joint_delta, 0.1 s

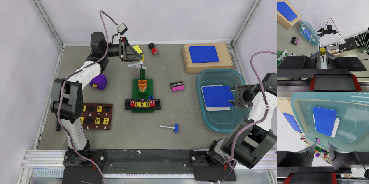R joints -38 73 56 -47 -18 56, 268 -410 146, 50 0 -86, -86 -1 -50, 49. L joints -15 109 82 32 74 -65, 388 28 300, 2 -100 2, -48 1 88, 20. Camera -167 8 959, 49 4 -87, 1 -100 -4

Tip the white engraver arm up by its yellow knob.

R500500500500500500501 L518628698404505308489
